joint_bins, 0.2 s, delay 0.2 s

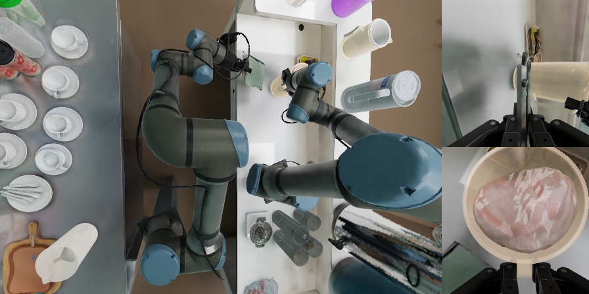R joints 52 -75 138 -163 -99 43, 401 -465 150, 4 -26 -97, -99 -15 0, 20. L joints -112 -154 -71 -62 28 18, 530 -340 88, -44 -78 -44, -21 -39 90, 9. Camera 353 87 972, -13 -20 -97, -33 -92 23

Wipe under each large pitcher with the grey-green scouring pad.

128 128 128 127 128 128 161 128 128 128 128 128 128 0
